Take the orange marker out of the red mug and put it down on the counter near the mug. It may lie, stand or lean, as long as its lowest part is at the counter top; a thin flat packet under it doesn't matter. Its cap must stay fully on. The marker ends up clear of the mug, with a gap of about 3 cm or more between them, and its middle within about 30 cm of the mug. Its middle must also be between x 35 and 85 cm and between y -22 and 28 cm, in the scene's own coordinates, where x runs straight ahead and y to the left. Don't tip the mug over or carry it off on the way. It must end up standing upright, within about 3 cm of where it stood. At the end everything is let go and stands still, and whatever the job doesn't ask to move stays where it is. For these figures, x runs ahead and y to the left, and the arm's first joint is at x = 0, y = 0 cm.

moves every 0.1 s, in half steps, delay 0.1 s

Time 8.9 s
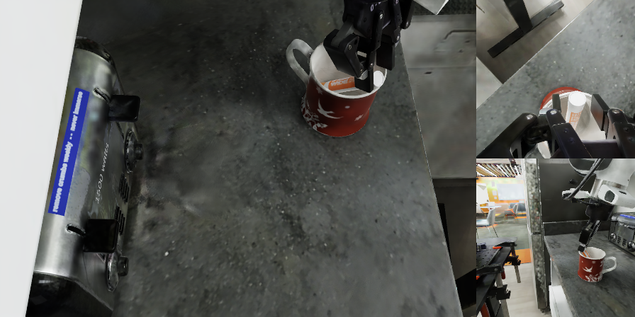C563 R540615335523595479432500427039e609472318

R500500500500502500462
R500500502500500500465
R498500502500500500476
R498500502500500500482
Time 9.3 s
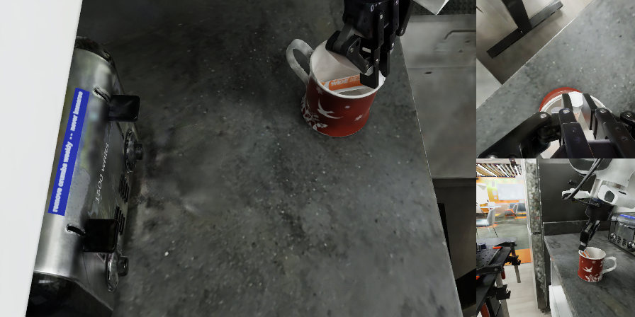C563 R540615335522595479432500427018e609471318

R498500502500500500482
R500486502500500500482
R502474500
R509438494
R516404488
R529368482
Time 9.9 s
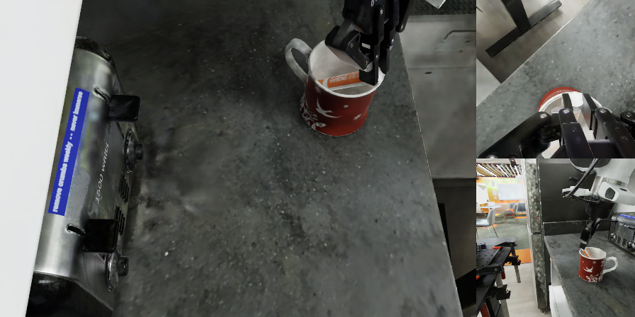C563 R539610335521595478432498427018e612469317

R538344477
R537378482503502495490
R532424489505502495490
R528468496507502492490
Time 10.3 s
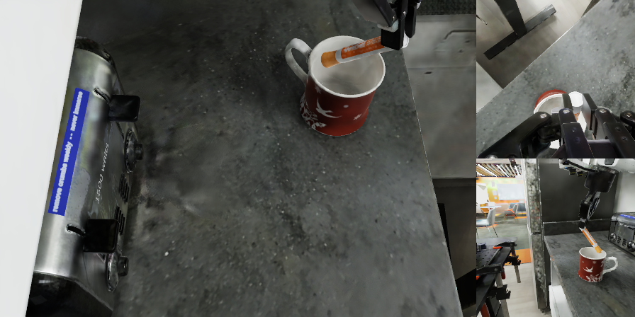C563 R541591332519595476432495427018e622462316

R525496501506502490490
R519504502506502490490
R515502503506502490490
R507500503505502493490
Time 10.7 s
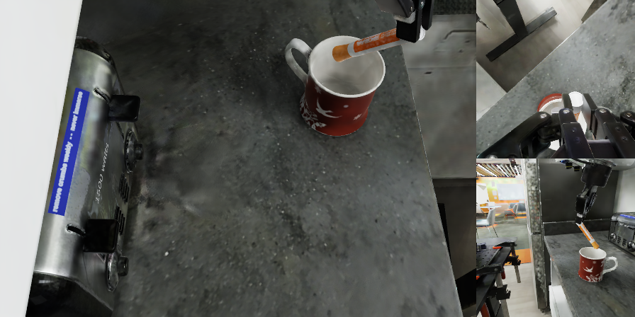C563 R544591331521595477432498427018e625460315

hold
hold
R497498505
R495498503
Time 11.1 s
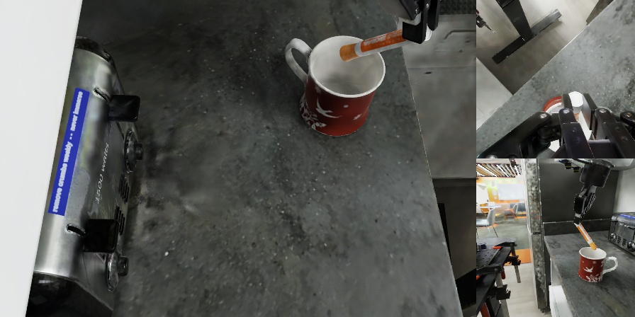C563 R545591331523595479431500427018e625460315

R495498503
R494500501
R496502501
hold
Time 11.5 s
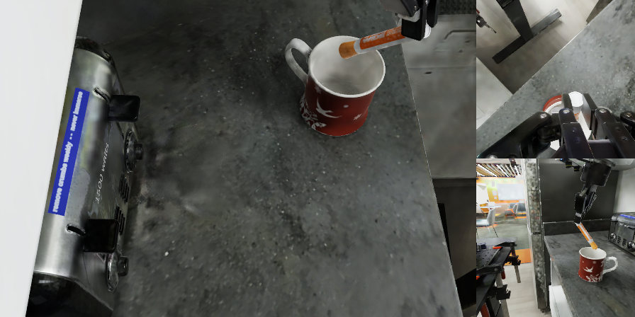C563 R544590332523595479431500427018e625460315

R498504500
R498504500
hold
hold
hold
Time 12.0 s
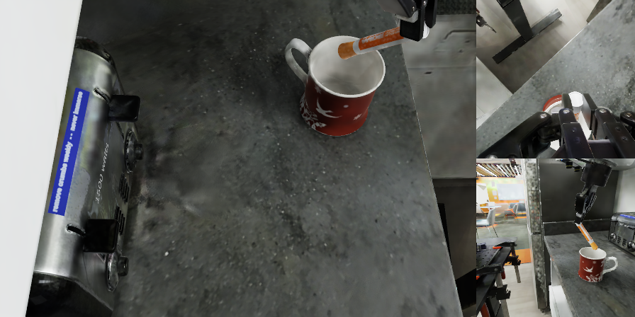C563 R544591332523595479431500427018e624460315

hold
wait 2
R479498480511500512490
R459496460519500522490
R443514445529500531490
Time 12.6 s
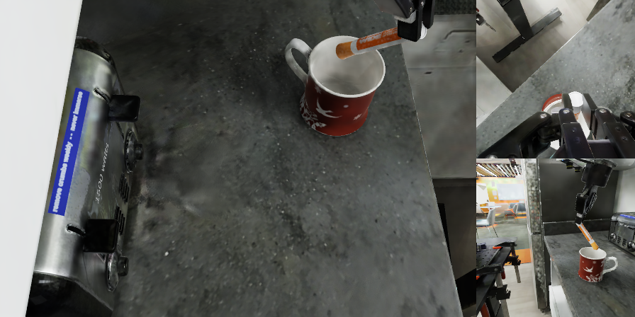C563 R541591331520596481431500427018e624460314

R444530432532500536490
R463532442527500531490
R473544453527500531490
R474556463528502533490
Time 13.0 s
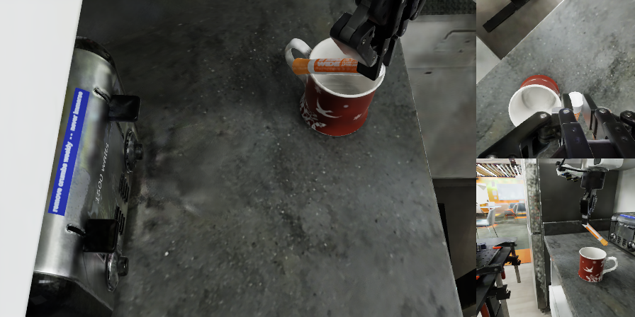C563 R533595323508600495432501427018e623461310

R478552472523502530490
R477566470523502532490
R473574471526502535490
R478564476523502530490
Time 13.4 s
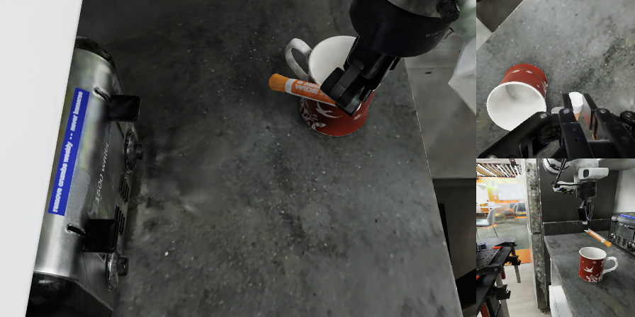C563 R527604318491599511432502427018e620463305

R480574472523500532490
R478578472526500533490
R479568478521500530490
R480576476523500530490
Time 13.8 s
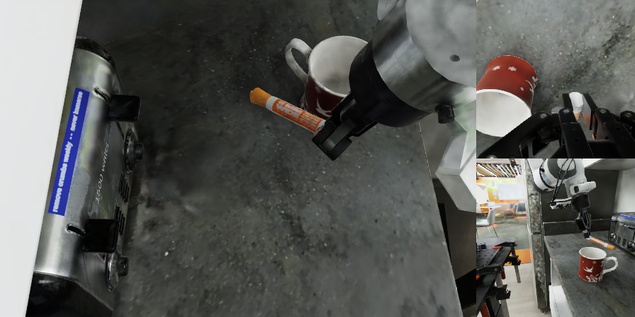C563 R524614314477594524431502427018e613470292

R479576480523500530490
R479572486523498530490
R482566492518498525490
R481556498510498518490
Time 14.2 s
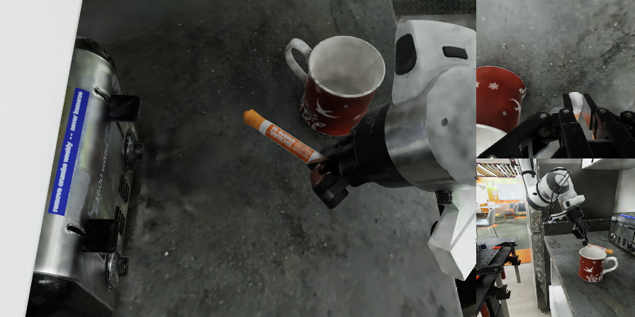C563 R523625311467588534431502427018e609482272

R480544504505500513490
R481532508503500512490
R483522508500500510490
R488518503500500508490
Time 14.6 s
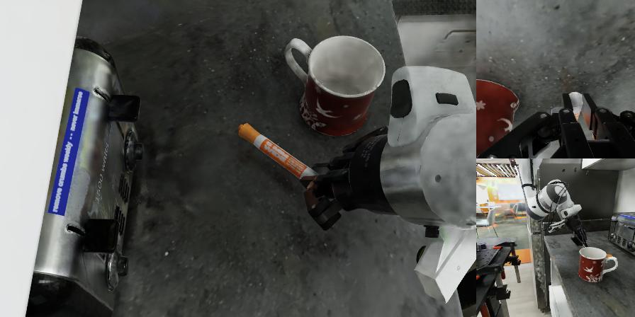C563 R521632311464586537432503427018e607493263

R492516500500500508490
R495516497497502507490
R497518495497502507490
R497514495497502507490
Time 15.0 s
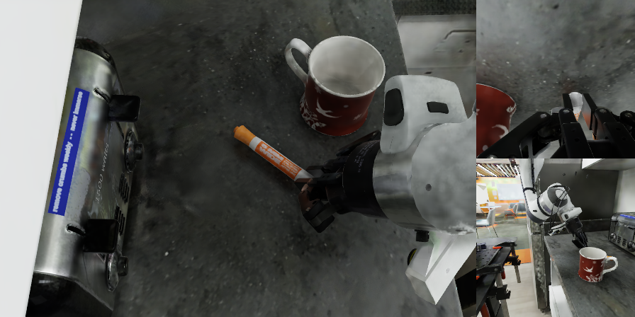C563 R520634311463585538432503427018e606496261

R499510494497500507490
R499506494495500505490
R501502496495500505490
R501500496495502505490
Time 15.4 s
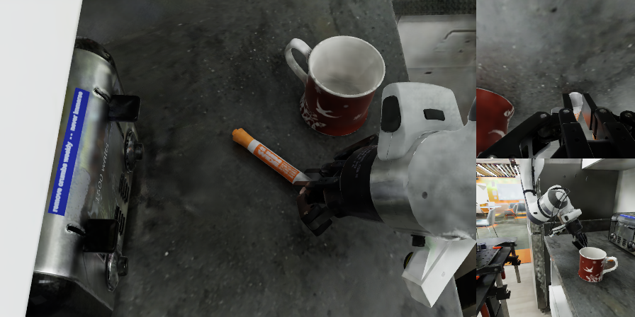C563 R520635311463585538432503427018e606498260

R501500496495502505490
R503502497
R506502499
R508502500
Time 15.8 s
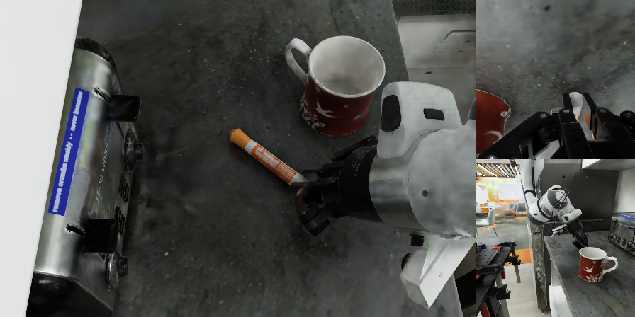C563 R519635311461584537432500427018e606499260

R508500500
R506498499
R504498499
hold
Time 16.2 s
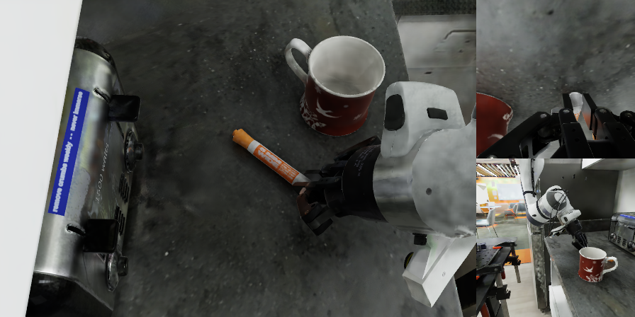C563 R520636311461584537431500427018e606499260

hold
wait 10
R500496500500500500533
R500496500500500500533
R500494500500500500532
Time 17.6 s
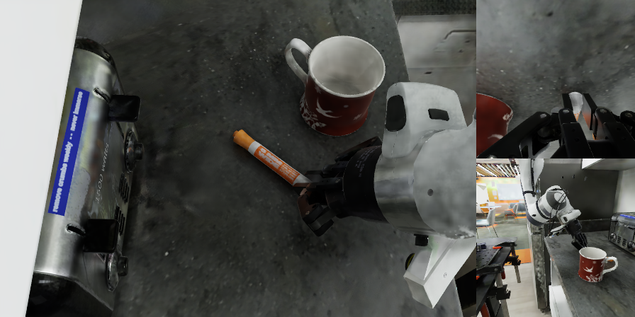C563 R520636311461584537431500427028e606499260

R502494500500500500522
R505474497500500500512
R509454494
R516420488
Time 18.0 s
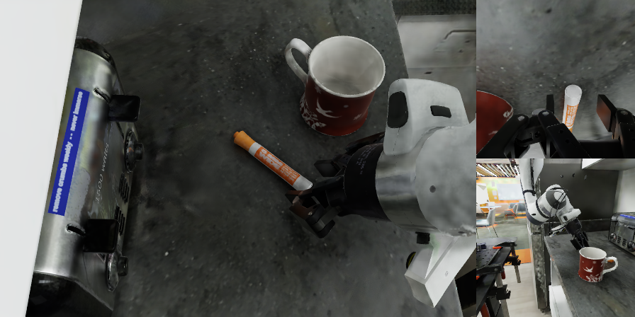C563 R520633311460584536431499428051e608495260

R523392483
R529380482
R534376478501498494500
R531414483500498492500
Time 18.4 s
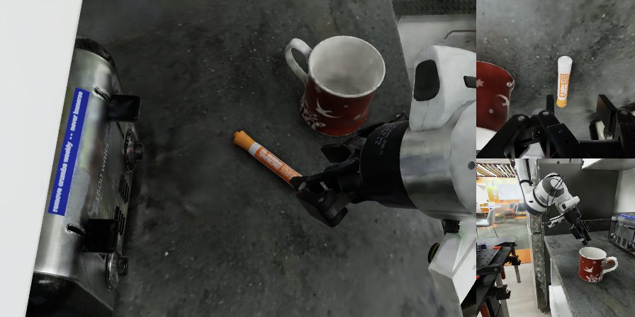C563 R521617308458583537431498428051e615486261

R527452490500498492500
R518482498501498494500
R509496504503498495500
R501498506505498495500
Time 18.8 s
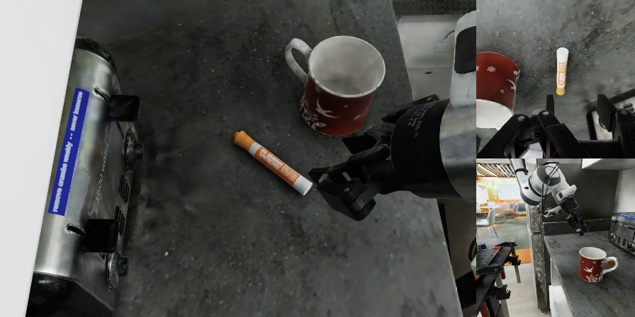C563 R524611307460585536430497428051e621478264

R497498505505496497500
R495496503
R494496501
R494496499
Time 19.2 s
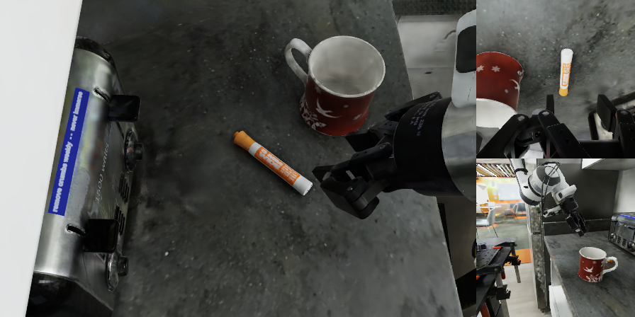C563 R525611307461585536431500427051e621477264

R494498499
R494498499
R496500499
R498500500
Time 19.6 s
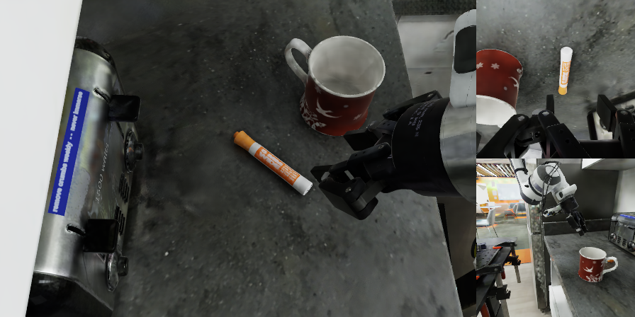C563 R524611307461584537432500427051e621477263

hold
hold
hold
hold
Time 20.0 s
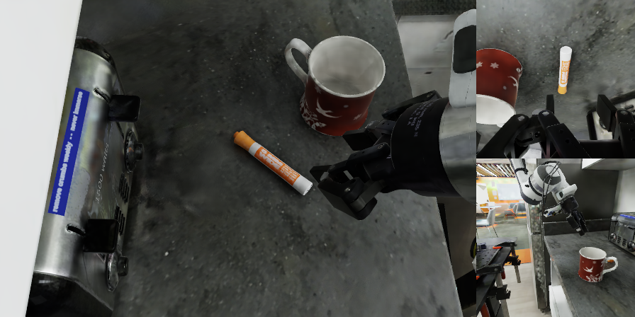C563 R524611307461584537432500427051e621477264

hold
hold
hold
hold
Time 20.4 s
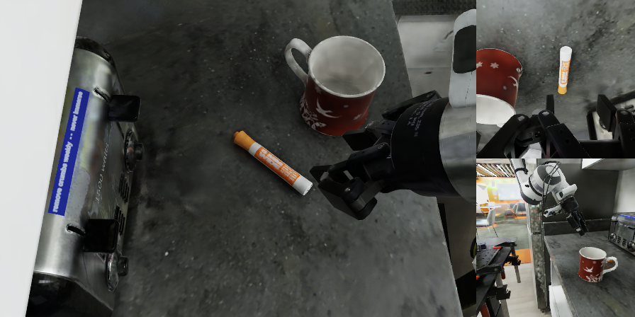C563 R524611307461584537432500427051e621477264

hold
hold
hold
hold
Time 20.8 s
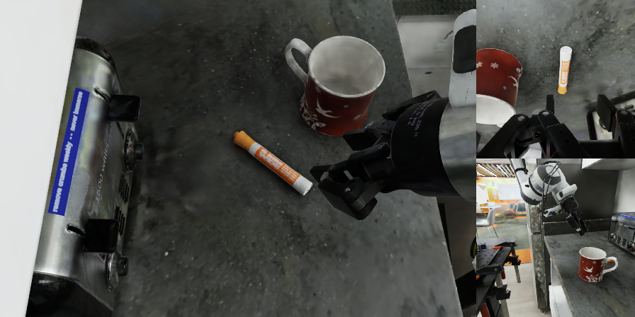C563 R524611307461584537432500427051e621477264

done
